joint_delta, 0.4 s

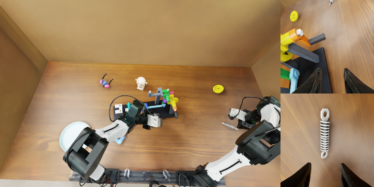R joints -45 118 93 -64 1 -110, 281 -531 74, 0 -2 -100, 90 -43 1, 40. L joints -30 97 44 15 41 54, 282 -62 114, 14 -88 -45, -93 4 -38, 31. Camera 12 40 895, 49 1 -87, 3 -100 0

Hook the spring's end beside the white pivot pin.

R499506498497494499501 L500500500500500500499
